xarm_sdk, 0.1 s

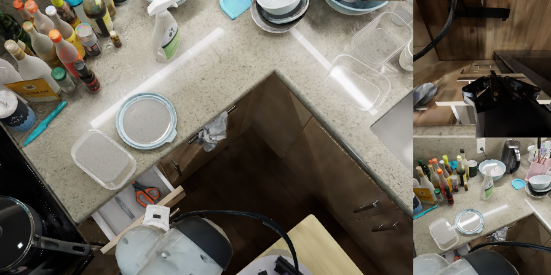R 372 57 -82, 13 0 -99, 0 100 0, 0. Camera 221 -22 1258, 22 -17 -96, -62 -78 0
arm.set_servo_cartesian([371.7, 57.4, -82.3, -179.7, 7.2, -179.7])
arm.set_gripper_position(4)

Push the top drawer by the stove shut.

arm.set_servo_cartesian([440.5, 58.2, -93.6, -179.8, 15.7, -179.3])
